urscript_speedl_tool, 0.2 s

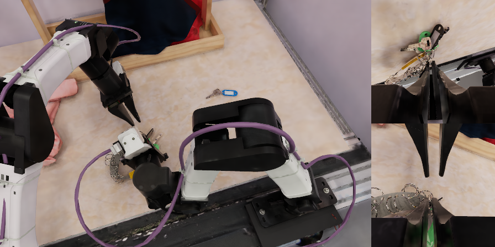R -118 660 358, -37 7 93, 88 -30 37, 6. L -140 636 403, 41 90 -18, 87 -33 36, 15. Camera 724, -1 85 52, 100 1 0

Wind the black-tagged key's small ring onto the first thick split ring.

speedl(in_tool([0.006, 0.006, 0.003, -0.20, -0.35, 0.16]), a=5) # right
rq_move(255) # right
speedl(in_tool([-0.001, 0.001, -0.002, 0.00, 0.00, 0.00]), a=5) # left
rq_move(210) # left
